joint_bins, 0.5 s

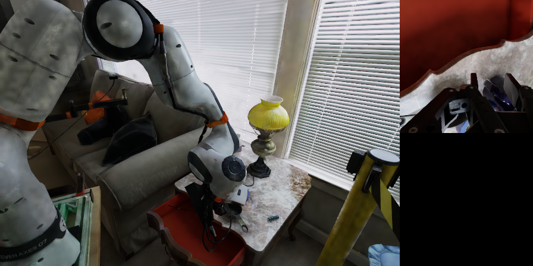R joints 12 38 -11 -125 76 143 -73, 509 74 120, 7 49 -87, -12 87 48, 39. Camera 236 -437 728, 36 82 -45, 92 -40 0

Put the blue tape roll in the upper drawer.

153 146 113 165 76 131 184 111
